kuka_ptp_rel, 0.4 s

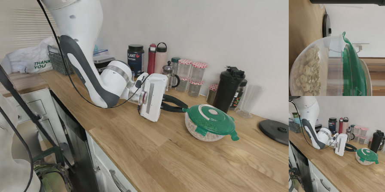R joints -19 3 27 -145 -99 99 104, 498 -173 113, 34 -94 -9, 6 -8 100, 9. Camera 83 -343 394, 65 58 -49, 68 -74 3

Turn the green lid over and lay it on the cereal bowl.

PTP_REL {A1 -0.52, A2 -0.06, A3 0.57, A4 -0.16, A5 -0.29, A6 0.21, A7 0.39}
GRIP(0.0)
